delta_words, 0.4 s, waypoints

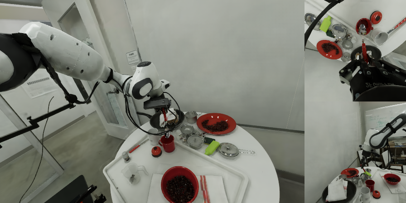R -15 363 649, 11 95 31, -96 3 26, 17. Camera 615, -10 39 92, 97 25 0

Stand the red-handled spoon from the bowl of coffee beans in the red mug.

R left 1 away 23 tipaway 2 tipleft 1 close 17
